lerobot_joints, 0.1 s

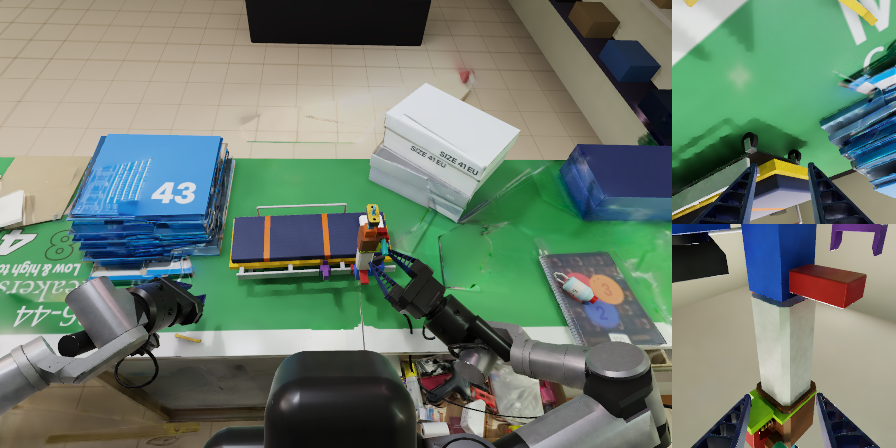R joints 95 -129 -66 -122 -82 -60 85, 426 -140 204, 66 73 18, -74 67 -1, 47. L joints -108 112 -92 -134 -93 -51 71, 397 267 113, 53 -14 -83, 53 83 20, 38. Camera -5 -1 922, 59 -6 -81, -4 -100 4
{"right_j1.pos": 95.0, "right_j2.pos": -128.7, "right_j3.pos": -65.8, "right_j4.pos": -121.8, "right_j5.pos": -81.7, "right_j6.pos": -60.3, "right_j7.pos": 85.5, "right_grip.pos": 46, "left_j1.pos": -108.2, "left_j2.pos": 111.7, "left_j3.pos": -92.1, "left_j4.pos": -133.9, "left_j5.pos": -92.8, "left_j6.pos": -50.8, "left_j7.pos": 71.5, "left_grip.pos": 36}

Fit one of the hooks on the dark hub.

{"right_j1.pos": 95.1, "right_j2.pos": -128.7, "right_j3.pos": -65.8, "right_j4.pos": -121.8, "right_j5.pos": -81.7, "right_j6.pos": -60.4, "right_j7.pos": 85.5, "right_grip.pos": 45, "left_j1.pos": -106.6, "left_j2.pos": 111.6, "left_j3.pos": -93.7, "left_j4.pos": -137.7, "left_j5.pos": -102.5, "left_j6.pos": -54.6, "left_j7.pos": 47.9, "left_grip.pos": 26}
